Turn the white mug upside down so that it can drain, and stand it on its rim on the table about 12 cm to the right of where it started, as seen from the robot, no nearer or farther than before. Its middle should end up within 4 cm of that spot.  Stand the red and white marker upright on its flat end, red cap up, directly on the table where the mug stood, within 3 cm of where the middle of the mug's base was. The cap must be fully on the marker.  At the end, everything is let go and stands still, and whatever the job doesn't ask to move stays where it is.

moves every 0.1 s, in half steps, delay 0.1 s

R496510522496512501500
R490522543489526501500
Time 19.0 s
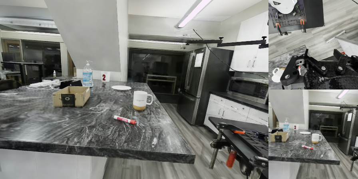C512 R565487292504600496460498409084e679394311

R486534567484540504500
R484540581480548505500
R485542585478552506500
R485542585478554506500
R488530559482540504500
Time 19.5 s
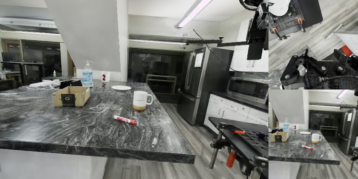C512 R562493305501599487440490421084e678393310

R488528559482540504500
R486530560482542505500
R487524548486536505500
R488528559484538504500
R487532565482542504500
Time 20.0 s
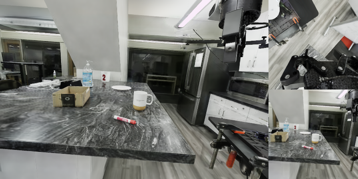C512 R561498317495597478423482438084e675392310

R488526553484534504500
R487530563484538504500
R484532568482542505500
R487526557484534504500
R487530563484538504500
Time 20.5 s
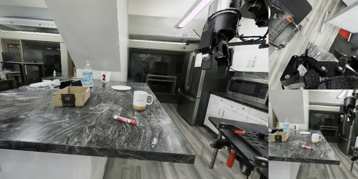C512 R559504328487595472412476459084e670391311

R485532571482540504500
R487526557486534505500
R487530565484536504500
R485534572482540504500
R486526560486532505500
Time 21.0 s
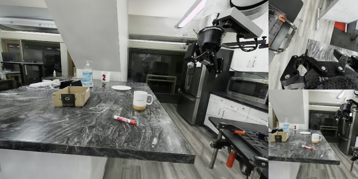C512 R557509339478592468406472482084e664389315

R486530569484534504500
R480530575484538506500
R479522563486530505500
R478528573486534505500
R476530581484538504500
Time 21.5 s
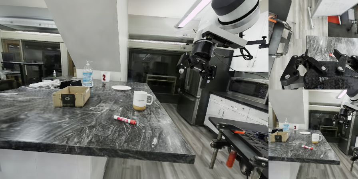C512 R556514350469589466405469506084e656388320

R478524567486530505500
R479530577486534505500
R476532583484538506500
R479526569488530505500
R479530577486534505500
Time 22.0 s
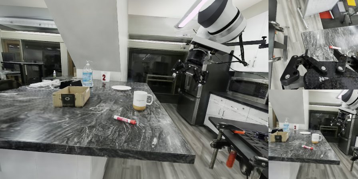C512 R554519361460585466410469530084e648387326

R478534583486538505500
R473538594484546506500
R475544601482548505500
R474546605482550505500
R472548604482550505500
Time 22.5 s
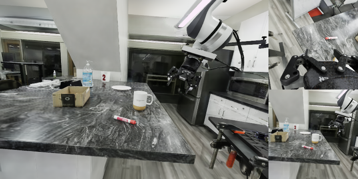C512 R551525375449580469422472556084e637389332

R471546600480550505500
R470546597479550507500
R469544593479550507500
R469542593479550509500
R467542591477552508500
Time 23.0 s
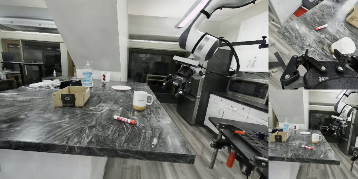C512 R548534391439576479445478580084e624393341

R468540589477552508500
R466540586477554508500
R466538580478552506500
R471528561482538505500
R473524555484534506500
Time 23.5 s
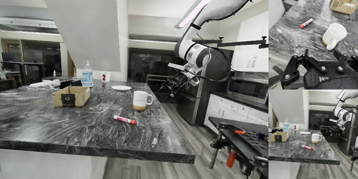C512 R544541404432573490473487595084e615399348

R474520549486532507500
R475518547488532507500
R479516540488528507500
R480514534490524506500
R481510530490522506500
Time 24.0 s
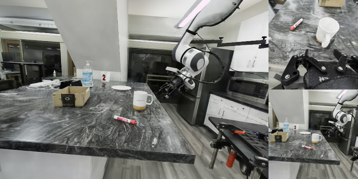C512 R542546411430571497490494599084e610403351

R480508528492520506500
R480508528493520504500
R482508528493520504500
R484508527493518504500
R488506522495514503500
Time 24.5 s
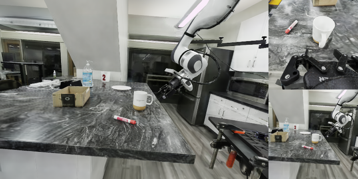C512 R540548414429570501500498600084e608406352

R491502518497510503500
R490500514498508501500
R491498512498506501500
R491496512498506501500
R493498511499506502500
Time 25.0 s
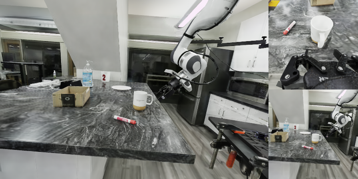C512 R539548415429570502502499600084e607407353

R495498511
R498500508
R499500504
hold
hold
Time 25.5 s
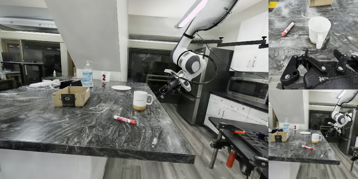C512 R538548416428569504505500600084e607407354

hold
R480522499
R459544499
R459546499
R456554501
R458554503
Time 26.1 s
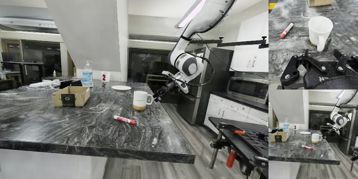C512 R534552416428569504506501600084e604410355

R461546506
R465538505
R476526504502496499460
R486514505504496499460
R493506504504498499460
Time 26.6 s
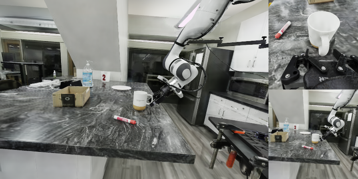C512 R528559416428569503506502600076e598416358

R497500503504498499460
R498498499504498499460
R500498500502496499460
R501498498502498499460
R502498499502498499465
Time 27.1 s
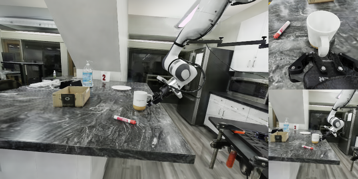C512 R527560417428569503506501600030e597417358

R502500501502498499474
R502498501500498500481
R502498501500500500481
R502498501500500500481
hold
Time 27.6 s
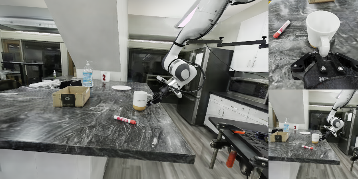C512 R527560417428569504505500600018e597417357

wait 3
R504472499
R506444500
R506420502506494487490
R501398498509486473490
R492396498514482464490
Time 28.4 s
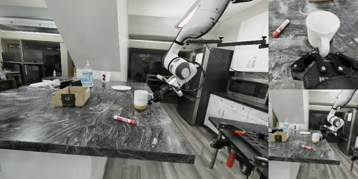C512 R529557418432573504503497600018e598415356

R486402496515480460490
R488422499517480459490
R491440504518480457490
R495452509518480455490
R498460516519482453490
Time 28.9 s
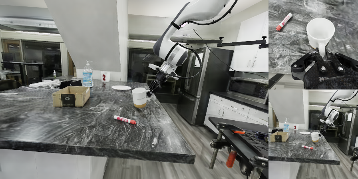C512 R527544420453588505486487598018e600409346

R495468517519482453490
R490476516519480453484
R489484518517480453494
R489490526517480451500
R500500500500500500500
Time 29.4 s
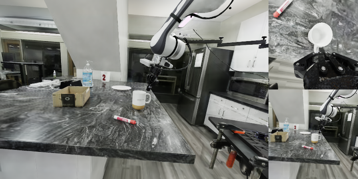C512 R526536423479597513468481593000e596408338

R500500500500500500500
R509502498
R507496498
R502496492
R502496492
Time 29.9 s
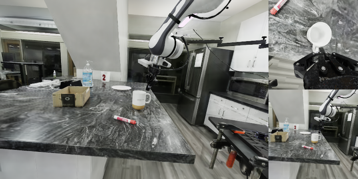C512 R525536424481597514468480592000e595409337

R516504496490498514540
R528512497480498528540
R545518504473500540540
R556516509470502548540
R556512509470504550540
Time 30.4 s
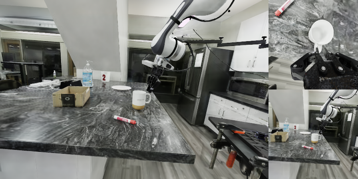C512 R529539424470595506469485594024e599408343

R546512500470504550540
R527506493477502537540
R513512489478502535538
R502518486479502534529
R498522485479502534521
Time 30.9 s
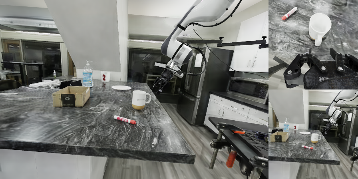C512 R538541427447585493473492596067e608407354

R498528491482504528512
R495532497486504523500
R488534497487504519500
R484534498487504519500
R481534501487504519500
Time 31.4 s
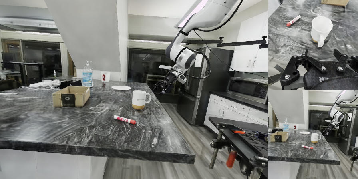C512 R539544424436575485474497596084e610408359

R481530507490504516500
R485526510493504511500
R484520512496504507500
R483516510497504505500
R483514508497504505500
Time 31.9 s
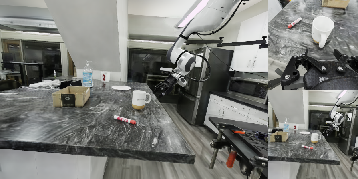C512 R539546424432571482474499596084e609411362

R485514508497504505500
R490514508497504505500
R496512507
R498508506
hold
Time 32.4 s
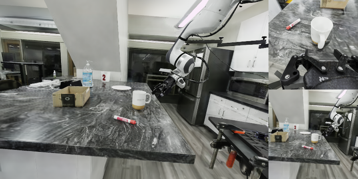C512 R537548425430569483476500597084e608412364

hold
R499494498
R499496496
R501496496
R503496497
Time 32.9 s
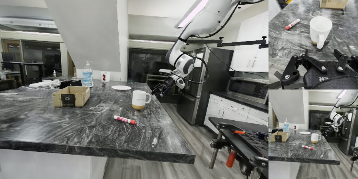C512 R537548425430569482476500597084e608413365

R503496497
R503496497
R503496497
R503496497
R481518493
R460538487
R460542487
R456556492
R456562501503500495500
R465552507503500495500
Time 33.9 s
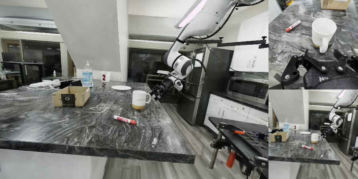C512 R531551422428567481476501597084e606415365

R469548508503500495500
R473544509
R480534511503502497460
R486528513503502497460
R491524512503500497460
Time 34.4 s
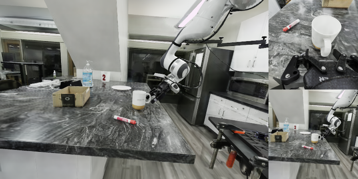C512 R527556421429568481475501597076e603419366

R492520512505500497460
R495520511505500497460
R495520509503500497460
R496518507503500497460
R497514505501500496465
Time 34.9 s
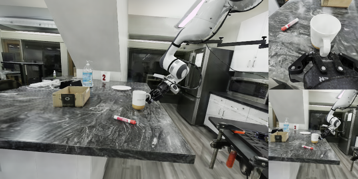C512 R526557422429568482475500597030e602420367

R498508501501500498474
R499504498501500498481
R501504496501500498481
R503504497501500498482
R503504497
R503504497
R503504497
R503504497
R505478497
R506450500
R507450498
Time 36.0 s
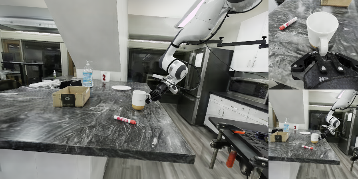C512 R525558423430569483475499597018e601421367

R509452498
R509454496
R512454495
R512454495
R510454494
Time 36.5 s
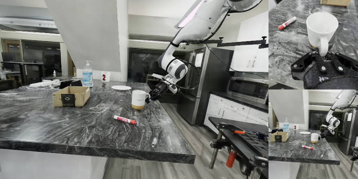C512 R525558423431570484476498597018e601420366

R508456494
R503462495
R502474494
R499488496
hold
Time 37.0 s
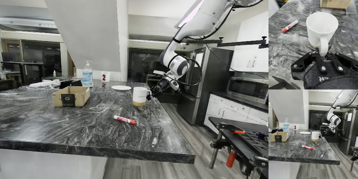C512 R527551423430570483476499597018e603417364

R498508499
R498508501
R497508503
R497506505
R497506505
R497506505
R497506505
R497506505
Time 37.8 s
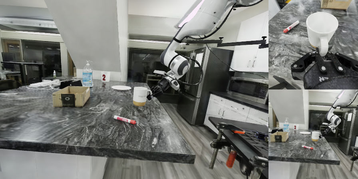C512 R527551422430569483476500597018e604416364

R494504507
R494502507
R497500505
R497500503
hold
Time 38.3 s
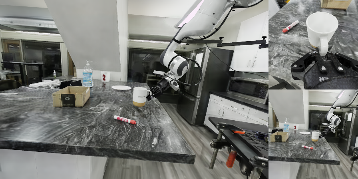C512 R526552422430569483475499597018e603417364

hold
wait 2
R499474502508496488490
R501450504515492475490
R498438506523488463490
R495430505526488457490
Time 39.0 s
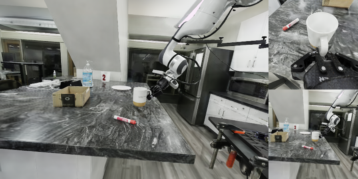C512 R527551424435574482471498596018e603416363

R493436504528490456490
R495448505528490456490
R499458510528490456490
R500464516530490456490
R496466522530490456490
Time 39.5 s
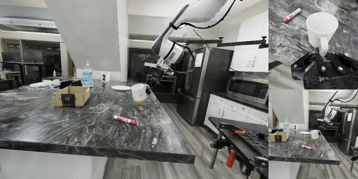C512 R526542424460591490459492591018e600411352

R492466523532490457490
R487468525532490459490
R484472527532488459490
R483478526530488456490
R481480530530488456490
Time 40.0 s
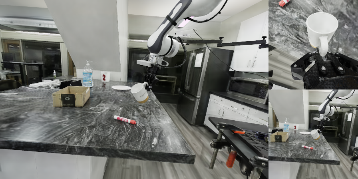C512 R526537427487599504449490585018e595412343

R479482532530486456490
R477482533532486457490
R477484533532484457490
R477484533533484455490
R475484531533484455490
